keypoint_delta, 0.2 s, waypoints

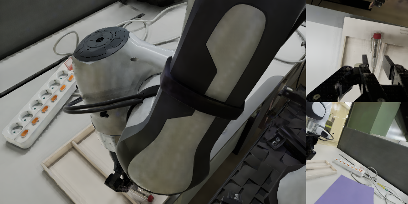R -32 529 227, 9 99 -6, -54 0 -84, 31. Camera 608, 0 77 64, 100 0 0

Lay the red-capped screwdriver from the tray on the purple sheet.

R506497489490501502495502509
